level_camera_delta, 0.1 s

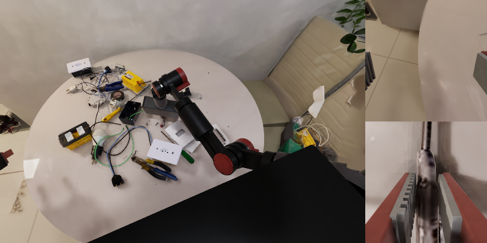R -83 641 482, -4 93 37, 99 10 -14, 14. L -602 527 227, -27 65 71, 93 -1 37, 70. Base. Head -22 55. Camera 658, 0 82 57, 100 0 0

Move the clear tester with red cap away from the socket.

R500501500498500500495 L500500500 B500500500 E500499
